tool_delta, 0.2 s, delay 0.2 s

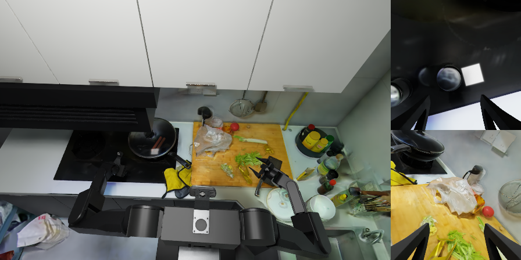R 346 1127 566, -66 26 70, 59 -40 71, 63. L -443 1310 605, 12 92 37, 96 -1 -29, 59. Camera 1368, 1 82 57, 100 -2 0

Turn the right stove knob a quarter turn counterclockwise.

R500500500500500500501 L498496504501499499501
